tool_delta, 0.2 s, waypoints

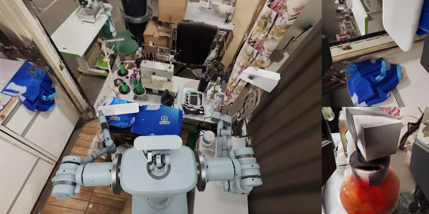R 535 1306 750, 34 35 87, 93 0 -36, 73. L -454 1236 640, -42 35 84, 1 92 -39, 88. Camera 1431, 1 86 51, 100 -1 0

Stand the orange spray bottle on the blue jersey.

R500500503500500500497 L500498501500500499501
